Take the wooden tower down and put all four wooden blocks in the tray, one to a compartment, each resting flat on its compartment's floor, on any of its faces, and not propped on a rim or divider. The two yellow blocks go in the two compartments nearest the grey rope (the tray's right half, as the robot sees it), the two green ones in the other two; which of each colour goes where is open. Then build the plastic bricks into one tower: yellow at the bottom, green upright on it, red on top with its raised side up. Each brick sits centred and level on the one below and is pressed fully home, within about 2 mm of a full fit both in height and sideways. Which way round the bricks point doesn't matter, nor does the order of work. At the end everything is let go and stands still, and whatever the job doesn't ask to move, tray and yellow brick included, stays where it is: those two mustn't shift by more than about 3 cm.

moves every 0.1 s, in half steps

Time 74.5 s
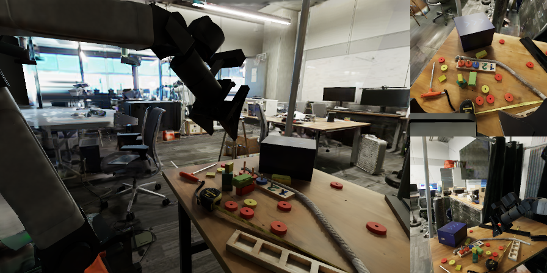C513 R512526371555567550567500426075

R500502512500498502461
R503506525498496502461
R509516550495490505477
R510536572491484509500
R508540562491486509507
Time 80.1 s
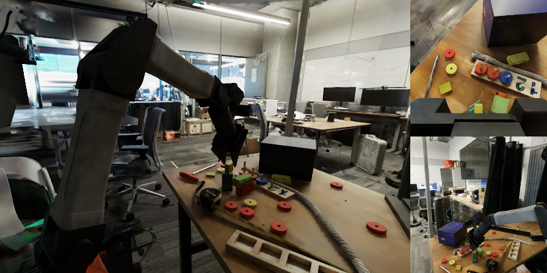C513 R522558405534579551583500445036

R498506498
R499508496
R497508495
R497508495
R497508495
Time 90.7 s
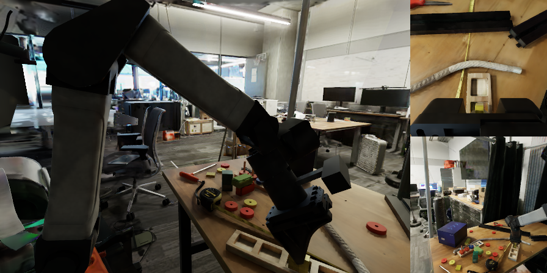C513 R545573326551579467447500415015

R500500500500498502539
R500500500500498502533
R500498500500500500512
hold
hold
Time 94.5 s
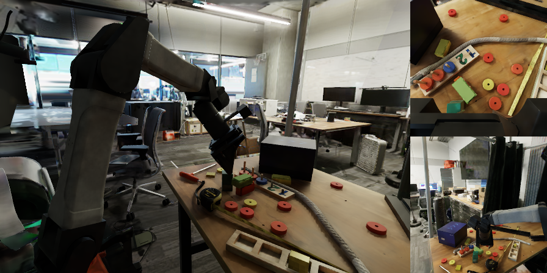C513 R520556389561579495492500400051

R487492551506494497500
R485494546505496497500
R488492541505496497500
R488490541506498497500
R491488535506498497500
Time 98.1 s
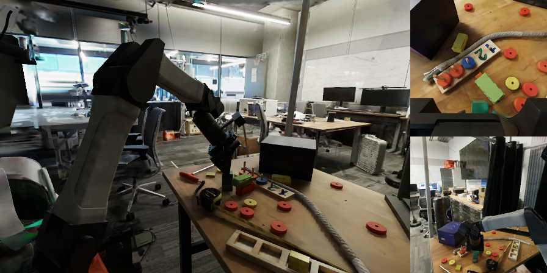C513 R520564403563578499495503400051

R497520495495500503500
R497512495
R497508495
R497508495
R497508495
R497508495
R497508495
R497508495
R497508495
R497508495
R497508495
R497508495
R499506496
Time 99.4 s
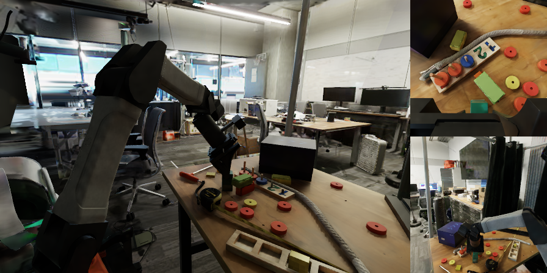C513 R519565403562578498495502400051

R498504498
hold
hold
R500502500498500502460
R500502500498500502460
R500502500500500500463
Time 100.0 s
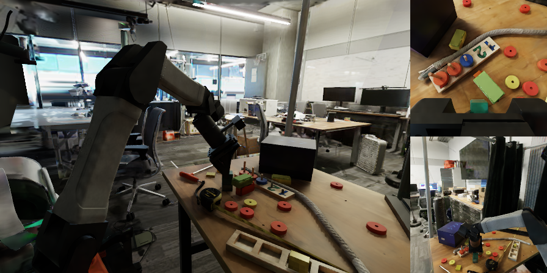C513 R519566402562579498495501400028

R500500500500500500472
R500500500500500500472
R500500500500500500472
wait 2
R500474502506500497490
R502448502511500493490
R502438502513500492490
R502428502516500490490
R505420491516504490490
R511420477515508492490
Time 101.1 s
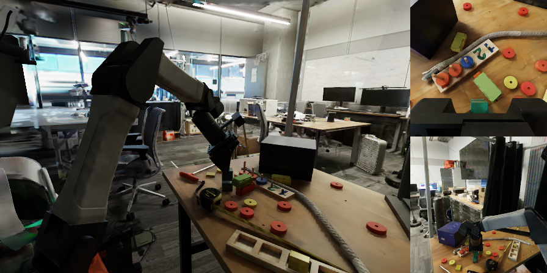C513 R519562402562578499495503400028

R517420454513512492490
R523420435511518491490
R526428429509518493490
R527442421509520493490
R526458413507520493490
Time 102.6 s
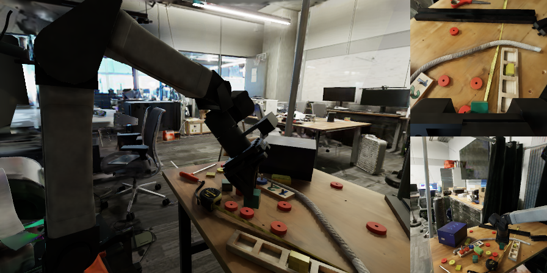C513 R529559357560577479461505408028

R519500410501514494490
R518502416501512494490
R513500423501510496490
R508494441503508496490
R508494455503506496490
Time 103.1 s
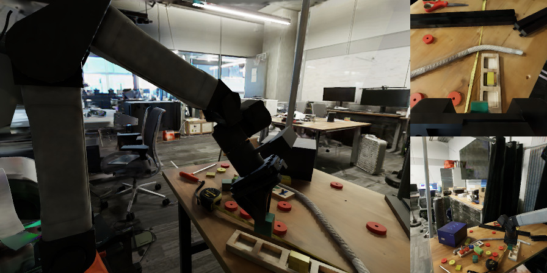C513 R532564341557577471450504413028

R507494463503504494490
R507494467
R504494468501502496490
R504490472
R505488477501502494490
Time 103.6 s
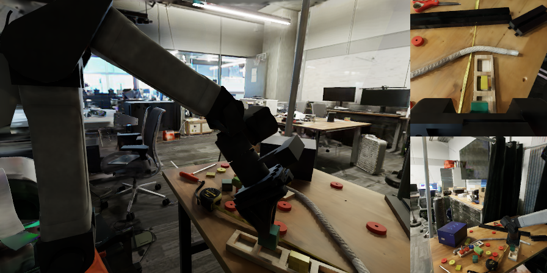C513 R533567336555577469448503415028

R505488478
R504490482501502496490
R504492482
R502494484500500498490
R502494484
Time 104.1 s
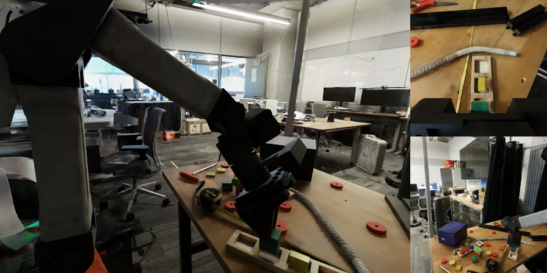C513 R533568334555577468447503415028

R502492488
R502492488
R501492490
R501492490
R501490492
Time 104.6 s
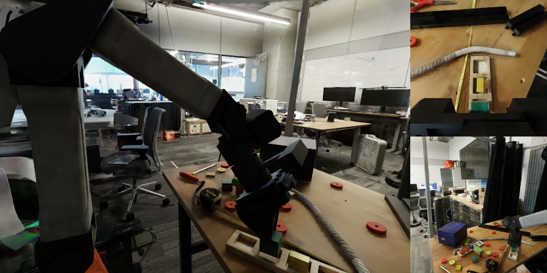C513 R533568333554578468447502415028

R503490496
R502488498
R502490500
R500494500
hold
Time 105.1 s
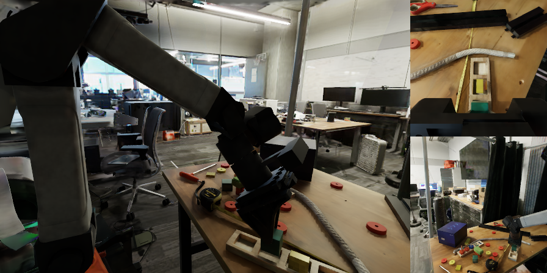C513 R534567333556577469447504415028

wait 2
R502502500
R502504500
R500512500497500504490
R498518498497500506490
R496522497497500508490
R496528497495500509490
R496532497494500511490
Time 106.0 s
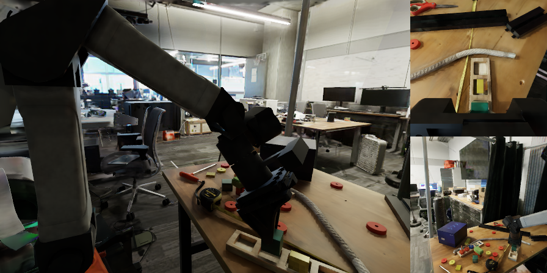C513 R534568333556577469447504415028

R496534497494500511490
R498532500495500509490
R500526500497500508490
R500524500497500508490
R500520500497500506490
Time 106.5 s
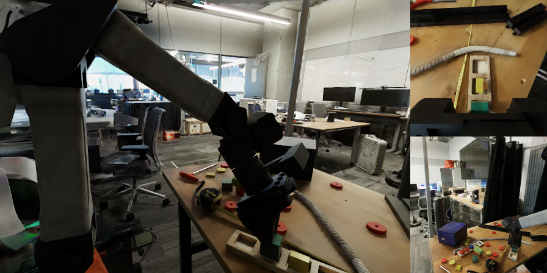C513 R534570333554578468447502415028

R500520500497500506490
R500518500497500506490
R498520498497500506490
R498514500
R500506500
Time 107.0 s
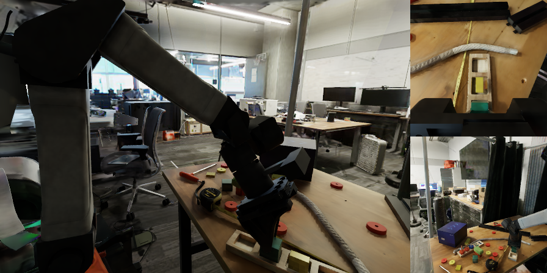C513 R534572333552579467447500415028

hold
hold
hold
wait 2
R500500500500500500527
R500500500500500500527
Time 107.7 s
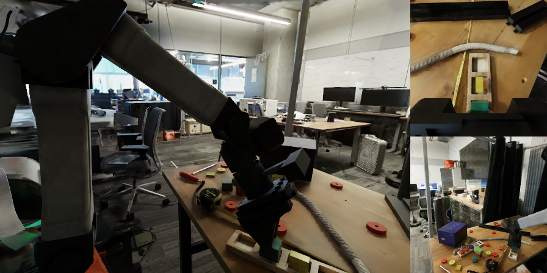C513 R533572333552579467447499415039

R500500500500500500525
R500500500500500500504
hold
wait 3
R504472501503500490500
R508442503508500483500
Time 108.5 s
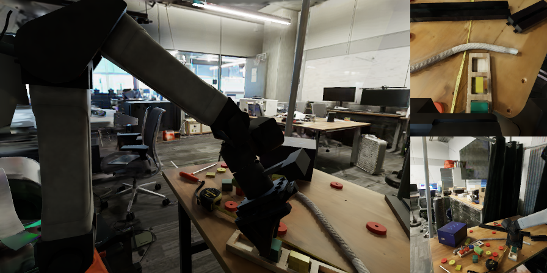C513 R534572333552579467447500415054

R508432503509500479500
R508428503509500477500
R499444518506496485500
R493458533503492492500
R488460557503486496500
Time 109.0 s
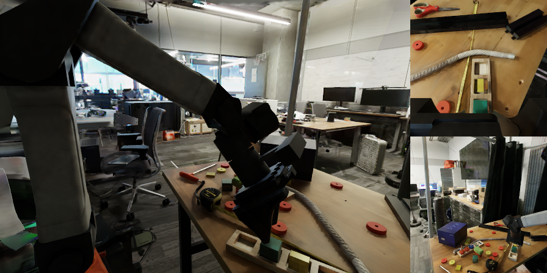C513 R532565334557577470449504414054

R488450583503482492500
R495444592505482491500
R493452594505484491500
R491462592503486492500
R487470593503486496500
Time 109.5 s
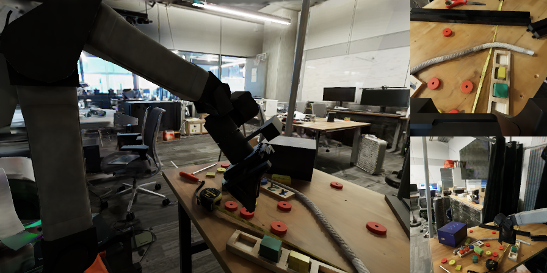C513 R528560351560577480463504407054

R495472568503492494500
R496472570505492493500
R491472576503490494500
R487474593503486496500
R492476574503490494500
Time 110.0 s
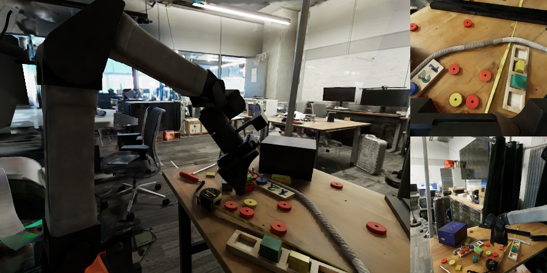C513 R525558364560578485472502404054

R492478574505490495500
R487480577503488494500
R483482595503484496500
R486482573503490496500
R488488571503490496500
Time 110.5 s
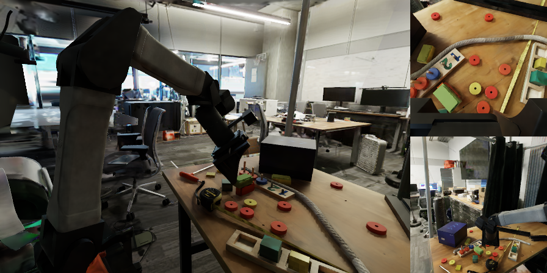C513 R522558379561579491484501401054

R487492577503488496500
R484496587503486496500
R482496572503488496500
R486500557503490496500
R491502549503492496500
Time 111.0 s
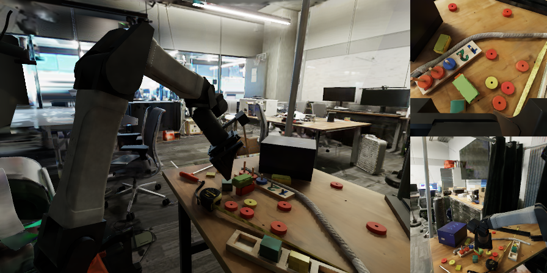C513 R519561391560579495492500400054

R493504548502492498500
R494502546505492497500
R494498542505492497500
R492494539505492497500
R493492535504494499500
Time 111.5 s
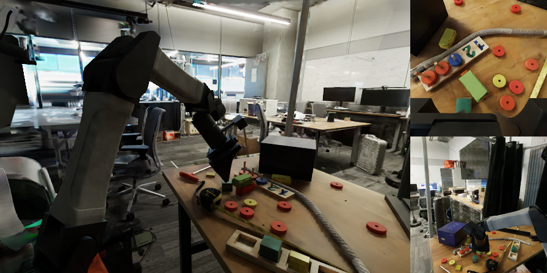C513 R518565395560580496495499400054

R493494533502494498500
R494498531502494498500
R492502529502494498500
R492498525502494498500
R495492523504496499500
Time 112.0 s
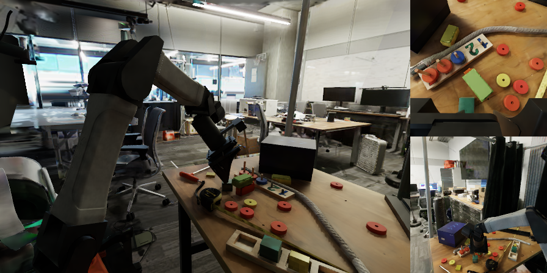C513 R518567397560580496496498400054

R495490522504496499500
R495490522504496499500
R495490522504496499500
R495488522504496499500
R495490520
R496492514
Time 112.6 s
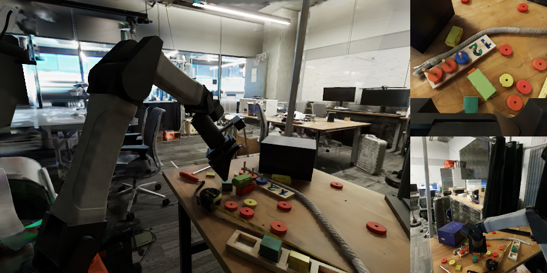C513 R517565399560580498498499400054

R497498506
hold
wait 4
R512500518509502495500
R522500533516506490500
R520500531516506490500
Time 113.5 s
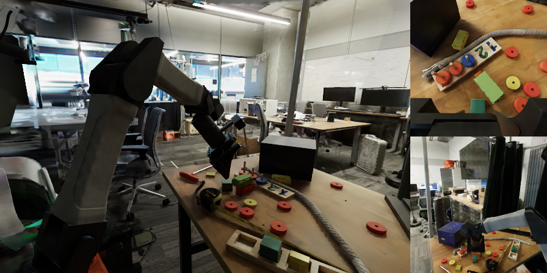C513 R519565402562578502498504400054

R510508514507506495500
R506512503500504498500
R505516497
R505516497498504500500
R503518496496504499500
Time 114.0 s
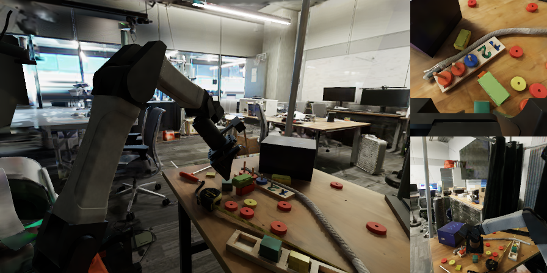C513 R520568404563578503498505400054

R503524494496504501500
R503524494496504501500
R503520494496504501500
R503518494
R503518494496504499500
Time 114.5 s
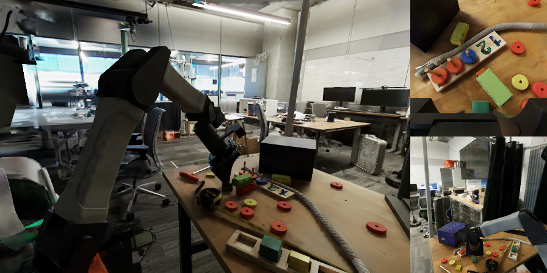C513 R519572404561579500498502400054

R503516494
R503512494
R503508494
R503504494
R503504494
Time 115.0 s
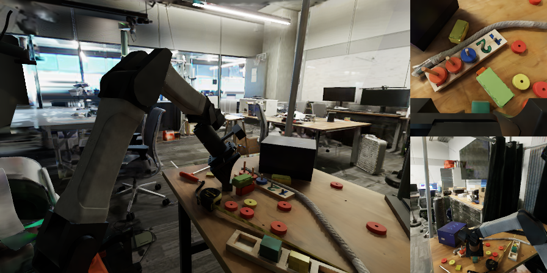C513 R520573404561579500498501400054

R503504494
R503504494
R503504494
R501506492
R501506494
R499506492
R497506492
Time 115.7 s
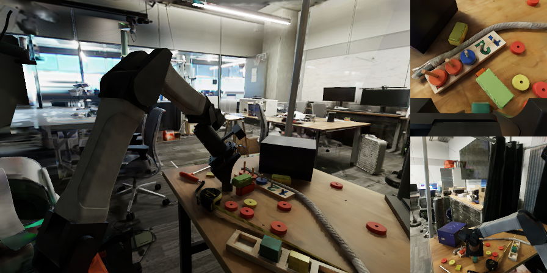C513 R520573404562578499496501400054

R497506494
hold
hold
hold
R500500500500500502460
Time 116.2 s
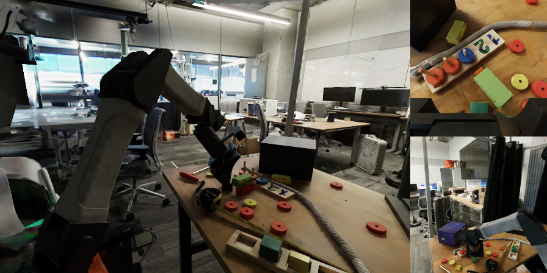C513 R520574403562579498496501400046

R500500500500500502460
R500498500500500502461
R500498500500500502470
R500498502500500502471
R500498502500500502471
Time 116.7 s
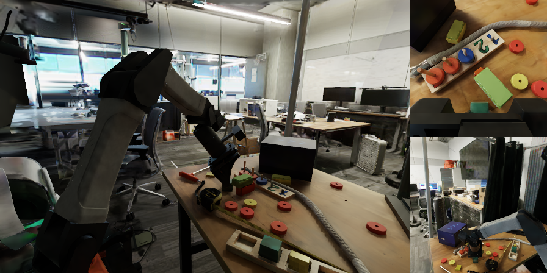C513 R520574403562579498496500400030

hold
R501498504
R505474507509500495490
R507450509513500492490
R507440509516500490490
R507430509518500490490
R507420505518502490490
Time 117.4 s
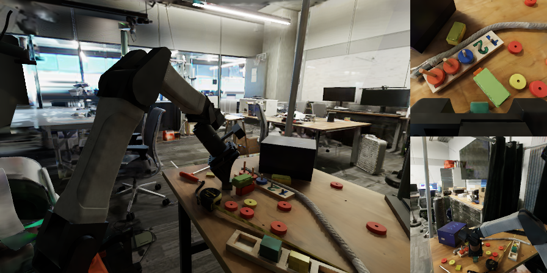C513 R520573403562579498496501400030

R510414499516506490490
R510392485513512492490
R515366480516518490490
R519348462518524486490
R526342447521528483490
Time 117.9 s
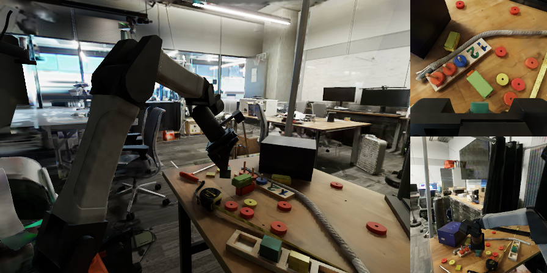C513 R517558397560580493490499401030

R529372425518528484490
R530404417516526484490
R524432418512522488490
R513466407505520491490
R510490400503520494490
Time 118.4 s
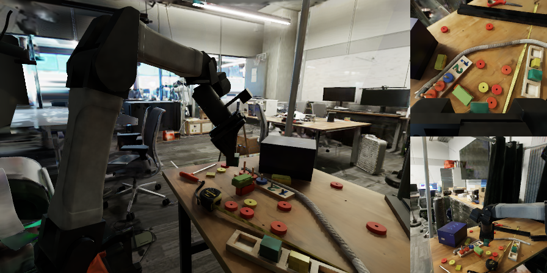C513 R521546383562578489476506403030

R510498402503520494490
R511500405503520492490
R509506408505518493490
R507510408503518492490
R505518408503518492490
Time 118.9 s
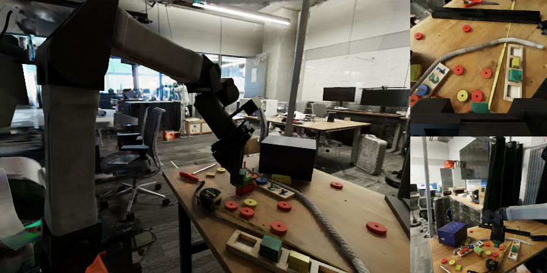C513 R522551366560578482464506407030

R505524410501518494490
R502526411501516494490
R504530414501516494490
R501530419499514496490
R500526427499512496490
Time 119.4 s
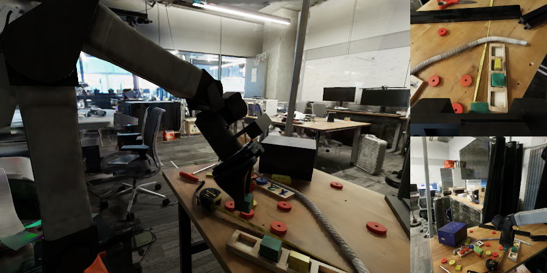C513 R524560351558577475453507412030

R498518443499508496490
R498514453499506496490
R499510462500504498490
R497510463
R497510467500502498490
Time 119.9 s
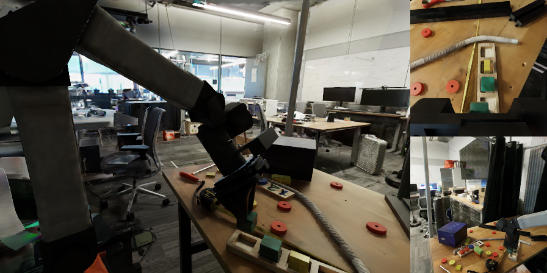C513 R524565344556577471448505415030

R496506473
R495504477500502498490
R497500479
R497502481
R497506481500500500490
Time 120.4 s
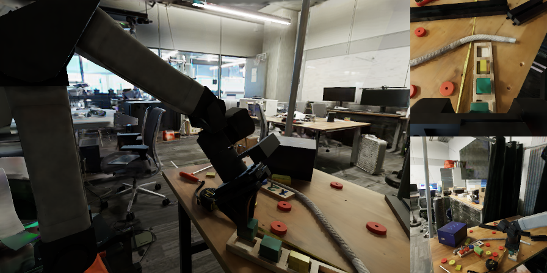C513 R524568341556577470447505415030

R494506483
R496502485
R496502487
R495500489
R495500489
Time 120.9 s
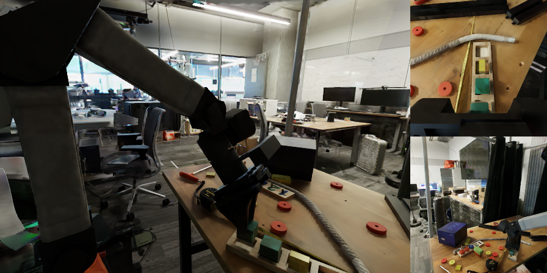C513 R524568341555578469447504415030

R495500489
R497498492
R501492496
R502492498
R500496498
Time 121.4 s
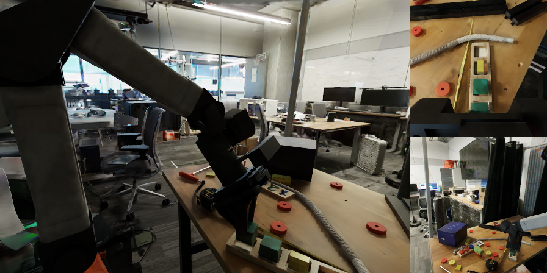C513 R523568340556577470447505415030

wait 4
R500502502
R499504504
R497512504499500504490
R496518501497500506490
R496522501497500508490
R496528499495500509490
R496530499495500509490
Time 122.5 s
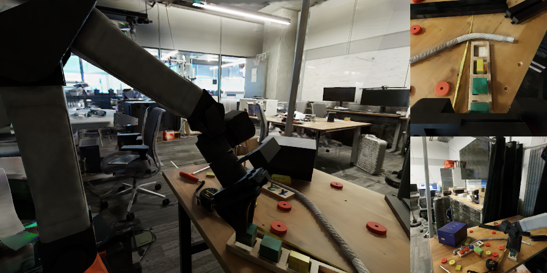C513 R523569339555578470448503415030

R496528499495500509490
R498526502495500507490
R500524502497500506490
R500520502497500506490
R498516500497500506490
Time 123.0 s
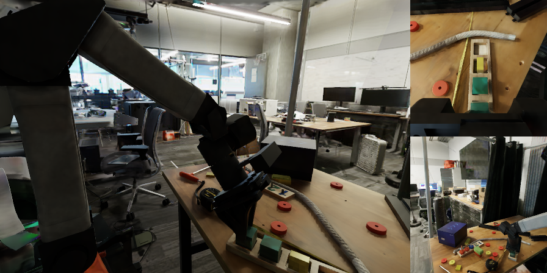C513 R523571340554579469448502415030

R496516499497500506490
R498516500495500505490
R498516500495500505490
R498512500
R500504500
